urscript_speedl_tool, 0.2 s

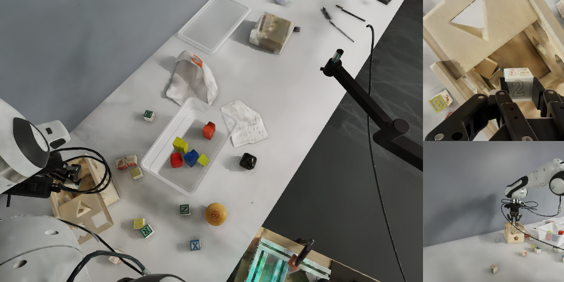R -412 703 163, 4 98 -17, -99 5 9, 31. Camera 845, 0 93 38, 100 0 0

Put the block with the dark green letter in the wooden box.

speedl(in_tool([0.000, 0.000, 0.095, 0.05, 0.07, -0.06]), a=5)
rq_move(254)
